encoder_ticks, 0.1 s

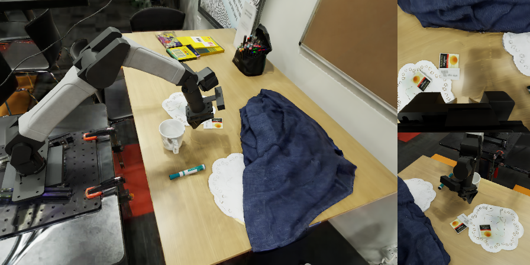R joints 9 145 112 -35 3 27, 524 92 46, 38 0 -92, -30 -94 -13, 30. Camera 264 -476 650, 31 62 -72, 93 -37 9
2148,3695,3326,1646,2085,2360,30

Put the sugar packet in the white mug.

2170,3675,3343,1699,2120,2421,30
